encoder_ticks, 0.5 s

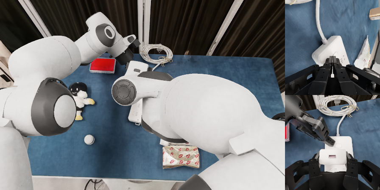R joints 36 22 -12 -127 -66 163 56, 556 4 102, 51 -13 -85, -23 -97 1, 45. L joints 5 60 -19 -72 -25 103 -1, 613 3 49, -45 -59 -66, -46 -48 75, 1. Camera 172 -4 855, 40 0 -91, 2 -100 1
2463,2295,1914,606,1298,3904,2687,45,2100,2726,1828,1227,1760,3220,2037,1

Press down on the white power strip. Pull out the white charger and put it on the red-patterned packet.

2306,2154,2073,478,1751,3832,2217,5,2101,2707,1828,1214,1762,3221,2034,41
